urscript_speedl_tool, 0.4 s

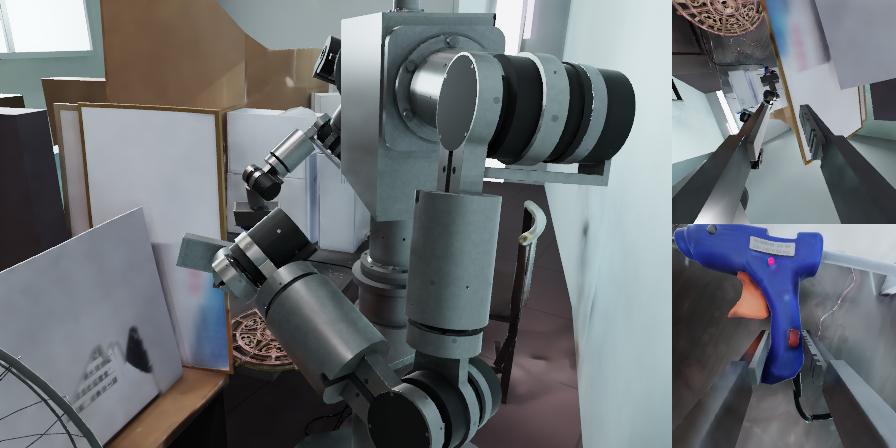R -254 630 1611, -3 86 51, 100 1 4, 27. L -188 345 814, -24 27 93, -94 -30 -16, 26. Base. Camera 704, 0 34 94, 100 0 0

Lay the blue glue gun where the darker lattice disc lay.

speedl(in_tool([-0.036, -0.036, 0.011, -0.18, -0.41, 0.28]), a=5) # right
rq_move(255) # right
speedl(in_tool([0.000, 0.000, 0.000, 0.00, 0.00, 0.00]), a=5) # left
rq_move(172) # left
set_base([0.000, 0.000, 0.002])
